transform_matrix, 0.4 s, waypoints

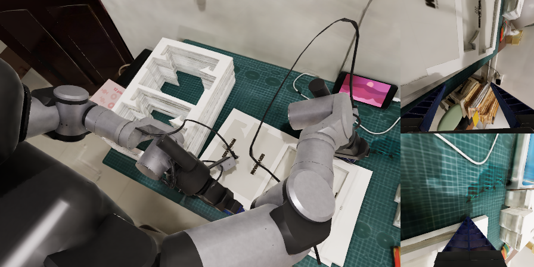R 480 -491 16, 19 -47 -86, 0 -88 48, 0. L 185 -270 56, -7 -75 -65, -6 -65 76, 103. Camera 105 -329 798, 31 33 -89, 47 -87 -16
right matrix: 0.982 -0.002 0.189 0.480 0.089 -0.878 -0.470 -0.491 0.167 0.479 -0.862 0.016; gripper: 0.000
left matrix: 0.996 -0.055 -0.070 0.185 -0.089 -0.652 -0.753 -0.270 -0.004 0.756 -0.654 0.056; gripper: 0.103

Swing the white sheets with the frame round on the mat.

right matrix: 0.990 -0.020 0.137 0.456 0.044 -0.892 -0.451 -0.499 0.132 0.452 -0.882 0.014
left matrix: 0.996 -0.060 -0.064 0.205 -0.088 -0.663 -0.744 -0.270 0.002 0.747 -0.665 0.055
